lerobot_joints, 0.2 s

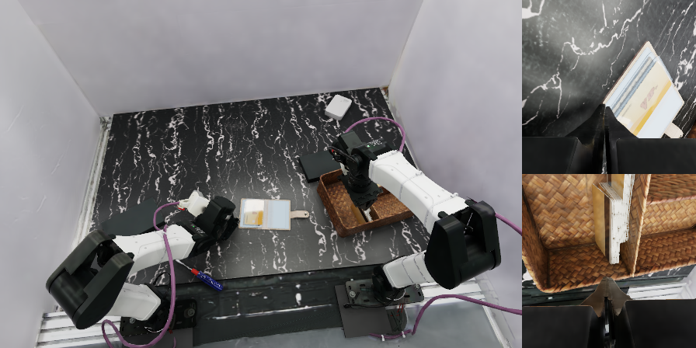R joints 17 79 60 -66 14 2, 215 -282 118, 15 -22 -96, 22 -94 25, 0. L joints -46 82 29 1 -21 -83, 249 88 27, 65 -17 -74, 50 -64 59, 0. Camera -143 26 891, 54 -4 -84, -10 -99 -2
{"right_j1.pos": 16.7, "right_j2.pos": 79.3, "right_j3.pos": 60.2, "right_j4.pos": -65.8, "right_j5.pos": 13.9, "right_j6.pos": 2.3, "right_grip.pos": 0, "left_j1.pos": -45.7, "left_j2.pos": 81.6, "left_j3.pos": 29.4, "left_j4.pos": 0.5, "left_j5.pos": -20.5, "left_j6.pos": -83.5, "left_grip.pos": 0}

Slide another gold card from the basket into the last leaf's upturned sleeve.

{"right_j1.pos": 16.7, "right_j2.pos": 79.3, "right_j3.pos": 60.2, "right_j4.pos": -65.8, "right_j5.pos": 13.9, "right_j6.pos": 2.3, "right_grip.pos": 0, "left_j1.pos": -46.1, "left_j2.pos": 82.1, "left_j3.pos": 29.7, "left_j4.pos": 0.7, "left_j5.pos": -20.5, "left_j6.pos": -83.3, "left_grip.pos": 0}
